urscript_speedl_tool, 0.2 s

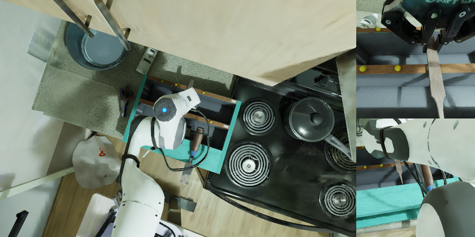R 26 1023 118, 20 96 17, 95 -15 -29, 22. Camera 1172, 0 100 5, 100 0 0

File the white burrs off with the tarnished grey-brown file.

speedl(in_tool([0.141, 0.000, 0.032, 0.00, 0.00, 0.00]), a=5)
rq_move(255)
